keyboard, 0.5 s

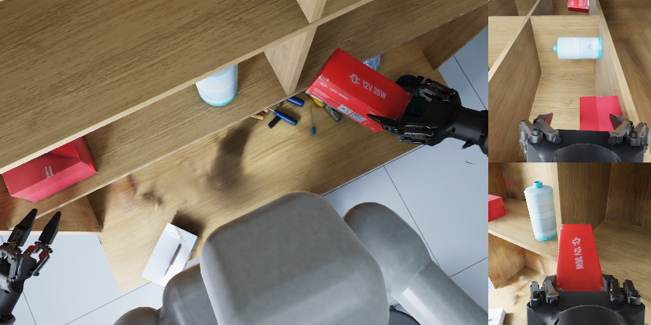R 234 706 224, -74 51 43, 51 2 86, 64. L -329 720 33, 42 0 91, 0 100 0, 89. Camera 1326, 0 99 16, 100 0 0

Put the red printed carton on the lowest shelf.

R> a35 r16 w129 k1 e11 l3 x20
